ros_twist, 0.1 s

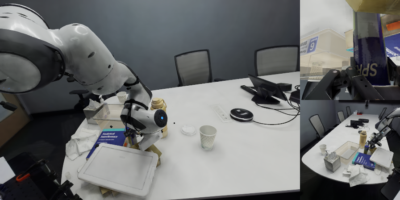R 592 -50 101, 20 76 -62, -97 26 0, 50. Camera 141 -562 628, 71 54 -46, 56 -82 -11

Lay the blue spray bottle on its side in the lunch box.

twist: {linear: {x: -0.008, y: -0.002, z: 0.014}, angular: {x: 0.03, y: 0.04, z: 0.02}}
gripper: {position: 0.011}
